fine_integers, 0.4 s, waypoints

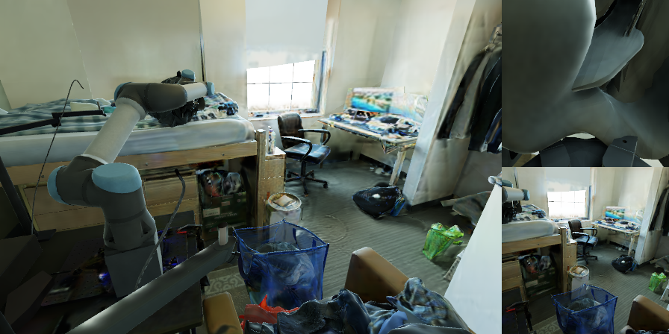R 900 -327 1152, 46 4 -89, 10 -100 0, 55. Camera -711 -129 1434, 85 -35 -39, -38 -93 0
89967,-32694,115237,-30269,-1471,-7368,5527

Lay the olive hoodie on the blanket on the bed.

90716,-32206,115449,-30162,-1558,-7632,5515
